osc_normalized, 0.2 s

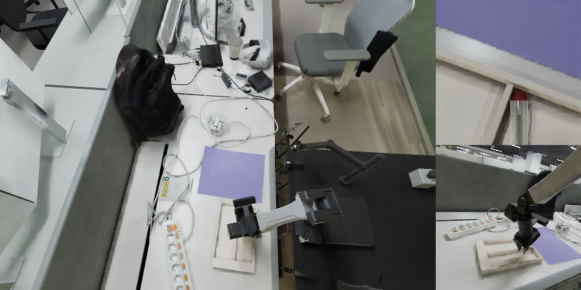R 303 28 33, 15 -47 -87, -96 -28 -2, 28. Camera 415 208 1155, 2 -45 -89, -100 -6 0

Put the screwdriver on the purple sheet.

[-0.006, -0.002, -0.018, -0.001, 0.008, -0.007, 0.25]
